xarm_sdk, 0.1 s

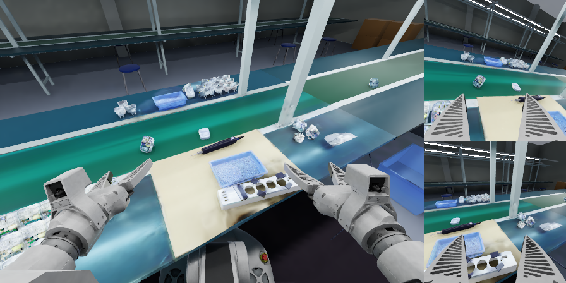R 218 -262 243, 94 -1 -35, 0 -100 2, 119. L 218 263 237, 94 0 -35, 11 -95 30, 119. Base. Camera -108 23 631, 75 -1 -66, -1 -100 0
right.set_servo_cartesian([218.2, -262.5, 242.7, 177.4, -69.7, 2.3])
right.set_gripper_position(843)
left.set_servo_cartesian([217.5, 263.5, 237.4, 139.7, -62.9, 43.7])
left.set_gripper_position(844)
base.move(0.0, 0.0, 0.0)

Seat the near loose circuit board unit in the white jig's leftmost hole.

right.set_servo_cartesian([218.0, -264.1, 240.1, 176.4, -69.3, 3.7])
left.set_servo_cartesian([217.6, 264.4, 236.8, 139.9, -62.8, 43.7])
